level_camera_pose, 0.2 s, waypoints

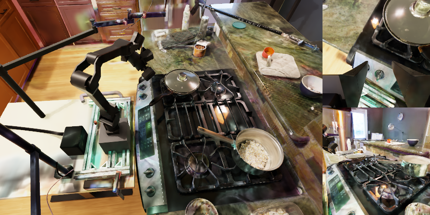R -73 663 743, 41 87 28, 54 2 -84, 45. Camera 1019, 0 80 60, 100 0 0
R482666436541587528554502416045

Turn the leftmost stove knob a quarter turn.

R472670442542588522543502410037
